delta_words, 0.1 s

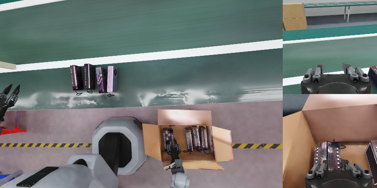R 21 1136 -310, -14 76 63, 99 10 10, 34. L -813 711 49, 8 47 88, 100 0 -9, 48. Camera 954, -17 99 1, 99 17 0

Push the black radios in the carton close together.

R left 12 down 1 tipleft 1 close 34 L right 0 tipaway 0 open 1
